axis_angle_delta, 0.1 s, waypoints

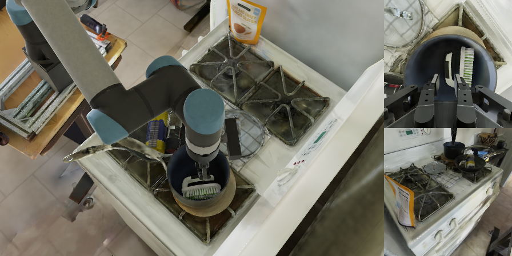R 733 -16 156, 0 0 -100, 73 -68 0, 25. Camera 938 -275 1009, -31 34 -89, 74 67 0

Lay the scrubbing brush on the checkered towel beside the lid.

position: 0.0 0.0 -6.5; rotation: -0.29 0.50 -0.81 0.3; gripper: 2.6
